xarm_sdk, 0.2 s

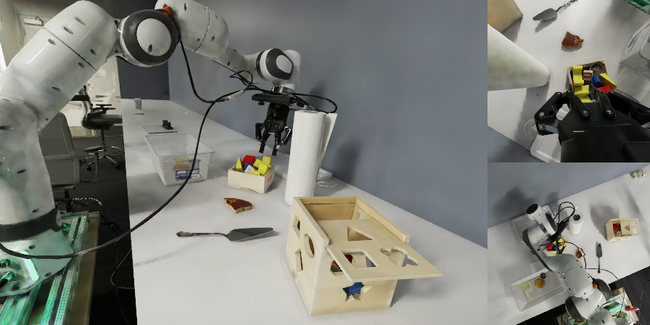R 654 53 127, -32 -18 -93, -51 86 1, 46. Camera 210 -636 350, 43 85 -31, 90 -44 5
arm.set_servo_cartesian([653.8, 52.9, 126.9, 179.3, -21.7, -148.8])
arm.set_gripper_position(445)

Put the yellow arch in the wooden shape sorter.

arm.set_servo_cartesian([648.9, 49.6, 112.7, 179.1, -21.9, -148.7])
arm.set_gripper_position(437)
